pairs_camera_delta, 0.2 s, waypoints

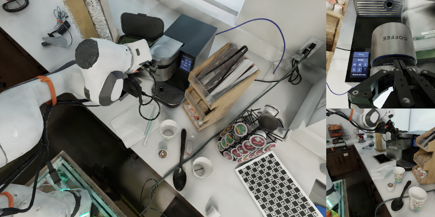R -49 -186 697, 39 -18 91, -83 -50 26, 1. Camera 1166, 0 -45 -89

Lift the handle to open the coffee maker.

position x=+4 y=-23 z=-29 rotation rx=-0.7 ry=-1.0 rz=+0.3 grip=+1
